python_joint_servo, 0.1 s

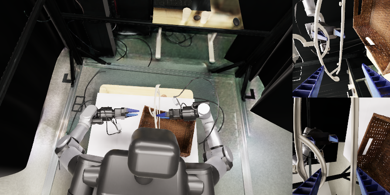R joints -32 -39 18 -75 -110 77 -98, 369 -68 268, 4 93 -37, 17 -37 -91, 65. L joints -27 42 -32 -66 -38 -66 116, 380 67 264, 10 -99 -13, 5 13 -99, 79. Camera -17 3 1400, 41 1 -91, 7 -100 2
right.servo_j([-0.554, -0.673, 0.315, -1.305, -1.924, 1.345, -1.711])
right.gripper.move(0.065)
left.servo_j([-0.477, 0.734, -0.552, -1.149, -0.658, -1.158, 2.032])
left.gripper.move(0.079)

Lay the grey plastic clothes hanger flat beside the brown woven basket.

right.servo_j([-0.561, -0.607, 0.288, -1.162, -2.015, 1.410, -1.776])
right.gripper.move(0.025)
left.servo_j([-0.532, 0.682, -0.572, -1.097, -0.651, -1.187, 2.010])
left.gripper.move(0.081)
